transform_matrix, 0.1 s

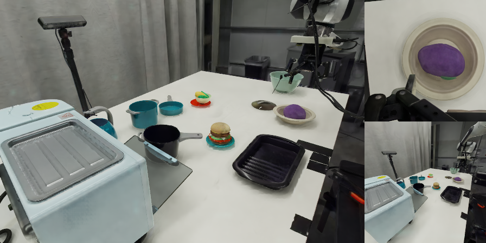R 372 -463 137, 5 34 -94, 98 -19 -1, 88. Camera 294 502 435, 50 -74 -46, -84 -55 -3
matrix: 0.180 0.982 0.054 0.372 0.921 -0.187 0.340 -0.463 0.345 -0.011 -0.939 0.137; gripper: 0.088

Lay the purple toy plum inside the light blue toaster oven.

matrix: 0.163 0.985 0.054 0.373 0.924 -0.172 0.340 -0.462 0.345 -0.006 -0.939 0.138
